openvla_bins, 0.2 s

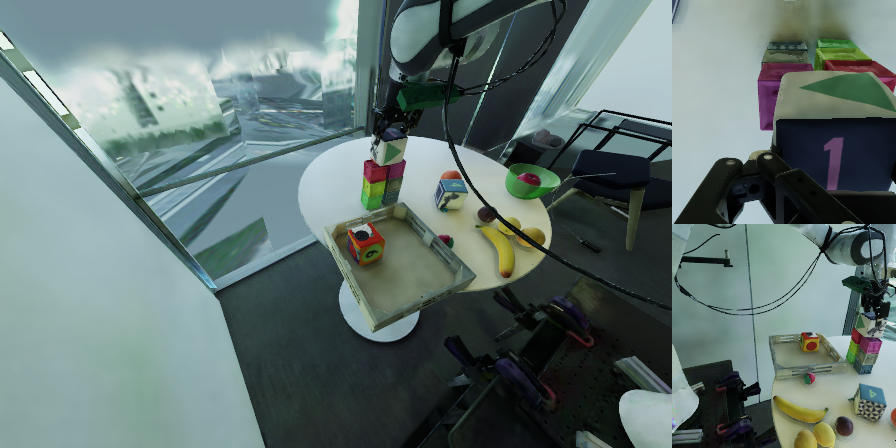R 156 -243 631, -4 56 83, -94 25 -22, 69. Camera 516, -1 -69 -72

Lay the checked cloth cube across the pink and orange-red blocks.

128 128 128 128 128 128 86
